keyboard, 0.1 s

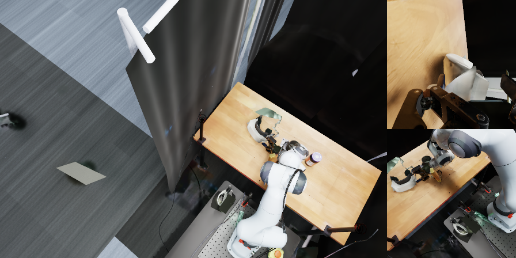R 483 1787 655, -58 31 76, -10 -95 31, 85. Camera 1870, 0 93 38, 100 0 0

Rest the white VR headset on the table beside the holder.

> f2 k1 x1
